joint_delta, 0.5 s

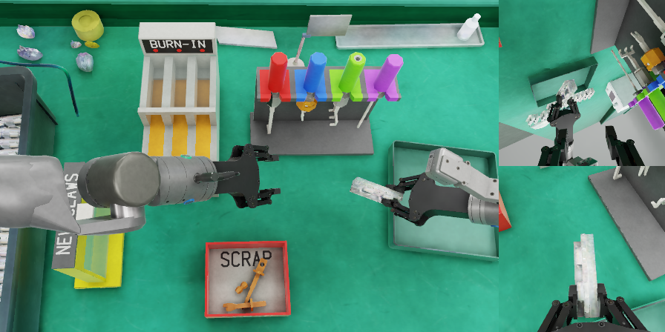R joints 8 67 -36 -90 30 1 44, 388 -250 113, 32 68 -65, 93 -37 7, 20. L joints -103 43 127 -115 119 -12 3, 385 -28 234, 28 -69 -67, 94 4 35, 42. Camera 155 24 838, 38 -3 -93, -2 -100 2

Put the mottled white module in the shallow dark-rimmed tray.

R399529521623582443455480 L500500500500500500500499
